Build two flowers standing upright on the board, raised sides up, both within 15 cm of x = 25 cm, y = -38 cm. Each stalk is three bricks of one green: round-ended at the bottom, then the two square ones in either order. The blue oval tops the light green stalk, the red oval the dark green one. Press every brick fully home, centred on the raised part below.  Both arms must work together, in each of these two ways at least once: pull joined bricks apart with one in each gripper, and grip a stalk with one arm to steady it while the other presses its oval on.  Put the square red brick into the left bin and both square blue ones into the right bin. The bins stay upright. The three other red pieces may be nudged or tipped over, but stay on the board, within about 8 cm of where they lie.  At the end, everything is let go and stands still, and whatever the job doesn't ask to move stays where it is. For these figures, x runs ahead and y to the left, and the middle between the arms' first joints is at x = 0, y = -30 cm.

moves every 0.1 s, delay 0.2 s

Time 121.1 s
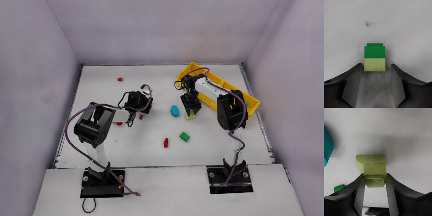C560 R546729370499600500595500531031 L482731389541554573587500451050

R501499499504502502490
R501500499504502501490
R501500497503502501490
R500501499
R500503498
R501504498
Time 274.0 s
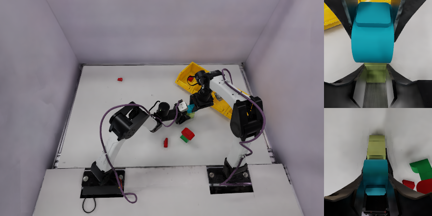C560 R547715372497600503531504405031 L544729370593519531531499405031

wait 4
R500501500
R501502499499500500490
R501503499
R501504500498500500490
R501505500
R501506500
R500508500497500500490
R500509500497500499490
R501509500497500499490
R500509500497500499490
R500509500497500499490
R500509500
R500509500
R500508500
R500504501
hold
hold
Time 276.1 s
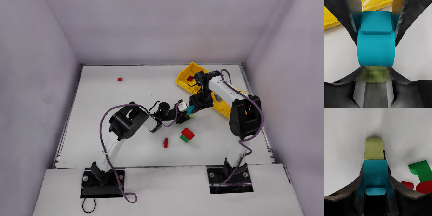C560 R547717371498600500531501405031 L544729370593519531531499405031

hold
hold
hold
hold
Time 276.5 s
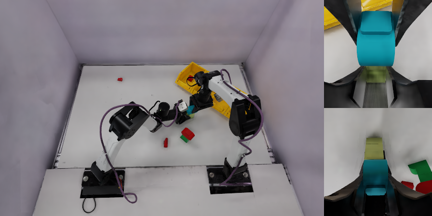C560 R547717371498600500531501405031 L544729370593519531531499405031

R500501502501499500490
R499500502501498499490
R499500503
R500500504
R500500504
R500499504
R500497505
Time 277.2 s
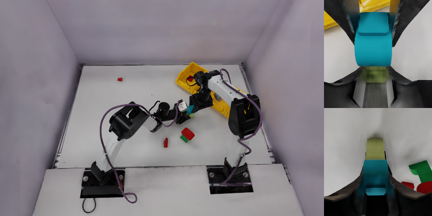C560 R547718372499600499531500405031 L544729370593519531531499405031

R500496506502498500490
R500498505503498500490
R500499504503499500490
R500501503503499500490
